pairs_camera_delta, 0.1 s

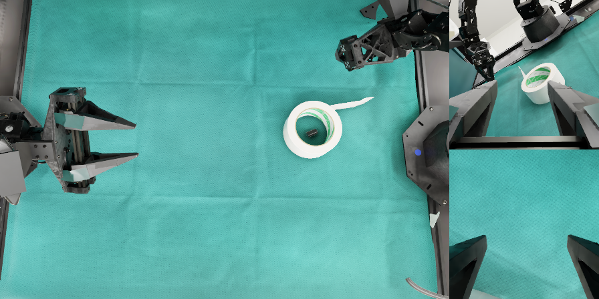R 258 -201 792, -32 -12 94, 89 -38 26, 67. L -141 -11 581, 100 2 2, -3 92 39, 40. Camera 814, 2 -20 -98

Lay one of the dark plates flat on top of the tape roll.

R: position x=+29 y=-33 z=+11 rotation rx=+7.0 ry=-1.0 rz=+2.8 grip=+6 | L: position x=+0 y=+0 z=+0 rotation rx=+0.1 ry=+0.0 rz=+0.0 grip=+1
